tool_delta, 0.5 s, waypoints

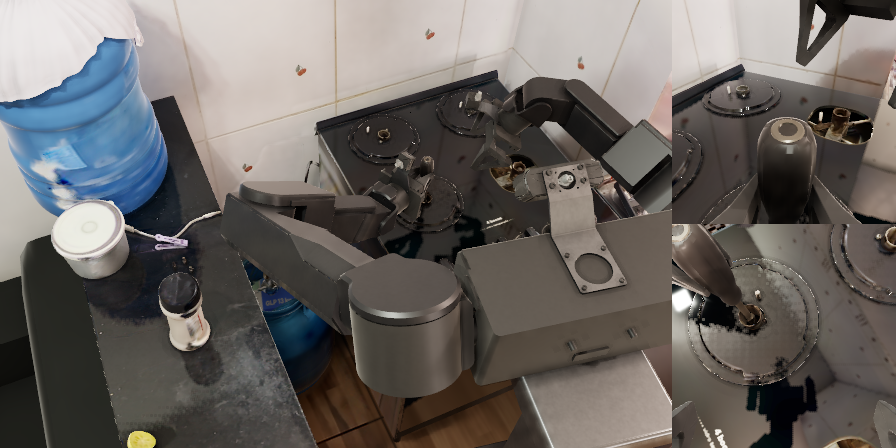R 280 1006 977, -55 83 7, 12 -1 99, 99. L 173 1036 932, 65 13 74, 75 1 -66, 25. Camera 1148, 0 79 61, 100 1 0

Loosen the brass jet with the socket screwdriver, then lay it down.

L498500504500496500475
